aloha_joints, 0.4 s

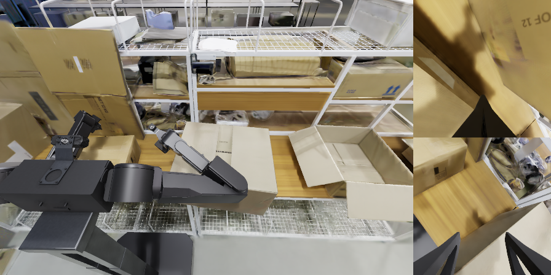R joints -26 60 27 -137 -53 1 71, 345 -205 363, 61 35 -71, 73 -60 33, 57. L joints 46 -17 -18 70 39 69 -76, 591 300 223, 42 -5 -91, 77 -51 39, 0. Camera -268 -427 1014, 70 2 -71, 2 -100 -1
[0.795, -0.304, -0.319, 1.215, 0.674, 1.202, -1.321, 0.00, -0.462, 1.048, 0.465, -2.385, -0.916, 0.020, 1.236, 0.57]

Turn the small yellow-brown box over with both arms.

[0.795, -0.304, -0.320, 1.215, 0.673, 1.202, -1.321, 0.00, -0.360, 0.959, 0.499, -2.382, -0.823, -0.023, 1.212, 0.57]
